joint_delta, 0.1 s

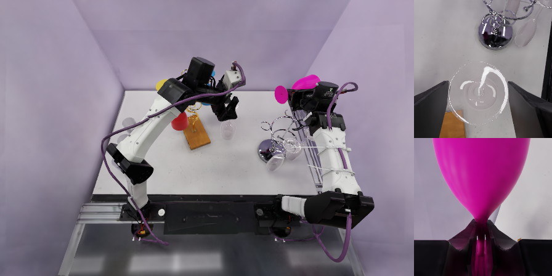R joints -9 75 76 -25 -1 79, 415 -331 344, 92 -12 -39, -40 -13 -91, 12. L joints -42 111 133 -55 30 17, 312 -81 367, 20 -86 -47, -97 -23 1, 70. Camera -110 11 858, 51 0 -86, 0 -100 0

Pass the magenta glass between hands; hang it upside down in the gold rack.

R455456475596405552488 L441641602542438474488
